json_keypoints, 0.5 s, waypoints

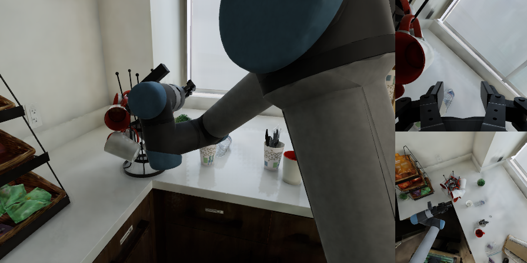R 675 -99 345, 58 -79 -19, -52 -54 66, 44. Camera 77 369 515, 70 -62 -35, -66 -75 1
{"arm": {"points": [605.3, -4.0, 368.4, 692.0, -81.4, 324.4, 658.3, -116.4, 366.6]}}

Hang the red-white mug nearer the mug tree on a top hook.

{"done": true}
